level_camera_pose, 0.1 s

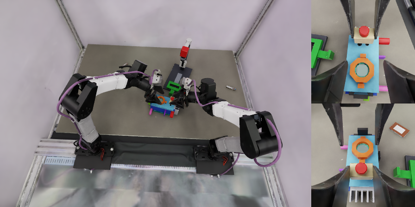R 103 740 440, -93 27 26, 28 2 96, 38. L 41 741 454, 89 40 -23, -23 -4 -97, 64. Camera 869, 1 87 49, 100 -2 0
R526685360407527526528502596038 L510685363589540477477496403064

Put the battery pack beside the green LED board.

R526686360407528526527501596024
